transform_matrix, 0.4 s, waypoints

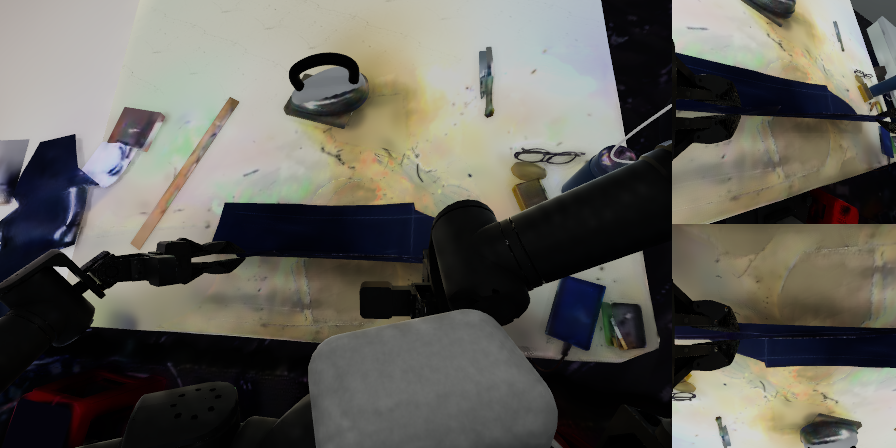R 286 -30 139, 44 12 -89, 90 1 44, 9. L 292 365 127, 25 -60 -76, -95 -2 -30, 9. Camera 156 2 854, 27 20 -94, 6 -98 -19
right matrix: -0.061 0.898 0.436 0.286 0.992 0.008 0.122 -0.030 0.106 0.440 -0.892 0.139; gripper: 0.009
left matrix: -0.166 -0.954 0.251 0.292 -0.796 -0.021 -0.605 0.365 0.582 -0.300 -0.756 0.127; gripper: 0.009

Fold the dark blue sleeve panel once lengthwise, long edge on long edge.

right matrix: -0.064 0.896 0.438 0.286 0.992 0.010 0.124 -0.030 0.107 0.443 -0.890 0.139; gripper: 0.000
left matrix: -0.171 -0.952 0.254 0.295 -0.795 -0.020 -0.606 0.365 0.582 -0.306 -0.754 0.130; gripper: 0.000
